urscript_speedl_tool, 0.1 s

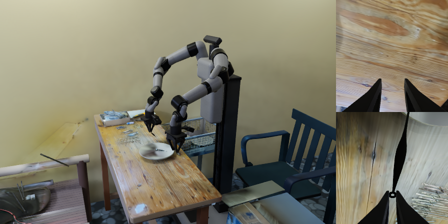R -113 765 1755, 1 100 0, -83 1 -56, 8. L 38 697 1361, 0 100 -2, 61 -1 -79, 28. Camera 839, 0 34 94, 100 0 0

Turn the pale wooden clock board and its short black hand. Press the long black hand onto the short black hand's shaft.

speedl(in_tool([0.115, 0.055, -0.002, -0.02, -0.02, -0.47]), a=5) # right
rq_move(248) # right
speedl(in_tool([0.000, 0.000, 0.000, 0.00, 0.00, 0.00]), a=5) # left
rq_move(174) # left
